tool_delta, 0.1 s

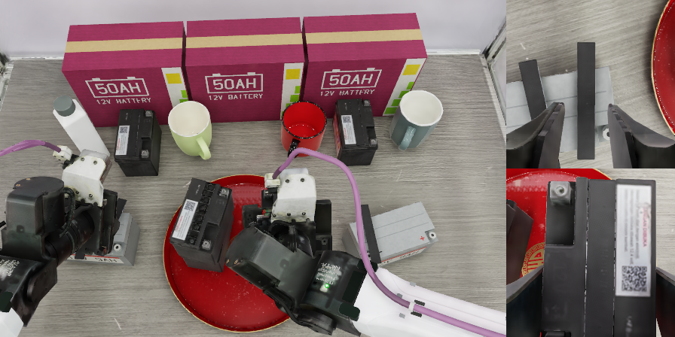R 43 703 247, -3 57 82, 100 -3 6, 72. L -255 721 269, 17 69 70, 97 1 -25, 35. Camera 858, -1 89 45, 100 1 0

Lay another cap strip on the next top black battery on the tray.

R529497489501506505483 L500500500500500500501
